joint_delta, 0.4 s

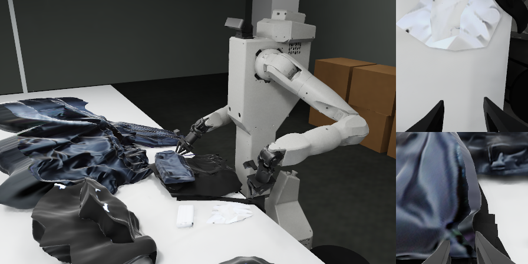R joints 13 -26 32 120 -46 -34 -46, 433 -94 115, 74 8 -67, 5 -100 -7, 25. L joints -44 48 35 -110 -14 2 84, 283 528 167, 6 -33 -94, -98 -18 0, 42. Camera 967 1698 927, -32 -88 -34, -94 34 0

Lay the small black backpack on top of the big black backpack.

R501501499500502497501530 L500500500500500500500502
